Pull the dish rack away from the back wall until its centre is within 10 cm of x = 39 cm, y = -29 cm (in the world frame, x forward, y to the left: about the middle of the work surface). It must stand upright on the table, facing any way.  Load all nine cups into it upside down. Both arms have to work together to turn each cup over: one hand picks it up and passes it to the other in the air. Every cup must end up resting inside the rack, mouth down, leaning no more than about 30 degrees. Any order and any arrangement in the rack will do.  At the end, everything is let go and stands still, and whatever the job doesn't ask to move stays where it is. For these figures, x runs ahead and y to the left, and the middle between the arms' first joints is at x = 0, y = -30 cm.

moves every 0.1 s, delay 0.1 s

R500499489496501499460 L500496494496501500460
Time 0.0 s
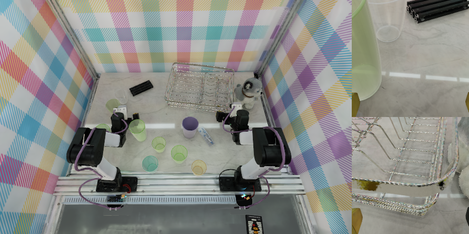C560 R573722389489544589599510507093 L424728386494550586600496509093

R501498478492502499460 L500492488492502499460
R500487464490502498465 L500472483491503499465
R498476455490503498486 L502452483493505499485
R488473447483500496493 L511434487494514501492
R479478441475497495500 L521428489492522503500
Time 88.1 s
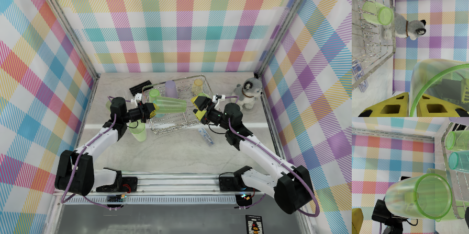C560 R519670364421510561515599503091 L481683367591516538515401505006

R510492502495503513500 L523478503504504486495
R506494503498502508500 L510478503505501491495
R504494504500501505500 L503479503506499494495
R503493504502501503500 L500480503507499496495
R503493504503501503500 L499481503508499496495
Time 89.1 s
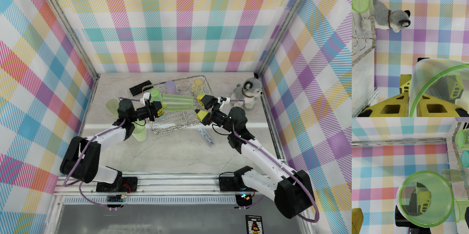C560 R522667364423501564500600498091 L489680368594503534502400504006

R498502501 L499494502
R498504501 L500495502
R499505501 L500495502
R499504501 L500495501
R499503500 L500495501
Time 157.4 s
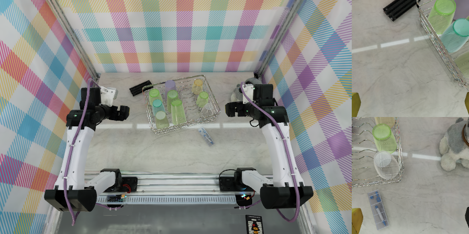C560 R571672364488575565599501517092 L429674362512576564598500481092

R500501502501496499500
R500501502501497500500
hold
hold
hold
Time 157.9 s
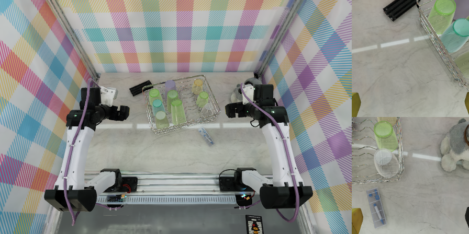C560 R571672363486575564598500521092 L429674362512576564598500481092

R500499502
R500498502
R500498502
hold
hold
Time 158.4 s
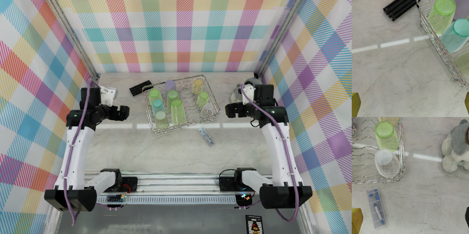C560 R571672364486575565598500521092 L429674362512576564598500481092

hold
hold
hold
hold
hold
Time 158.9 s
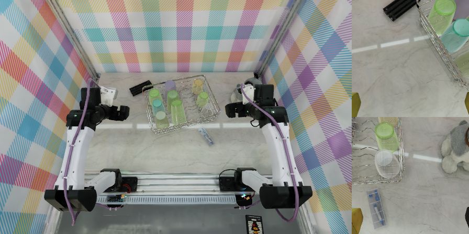C560 R571672364486575565598500521092 L429674362512576564598500481092

hold
hold
hold
hold
hold
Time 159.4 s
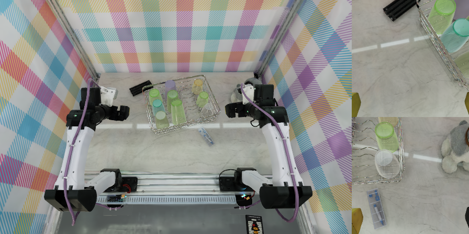C560 R571672364486575565598500521092 L429674362512576564598500481092

hold
hold
hold
hold
hold
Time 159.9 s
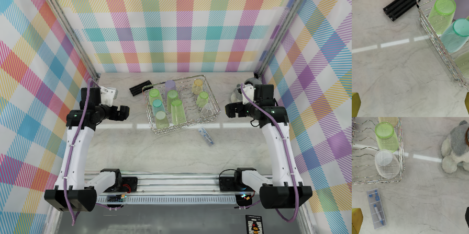C560 R571672364486575565598500521092 L429674362512576564598500481092

done
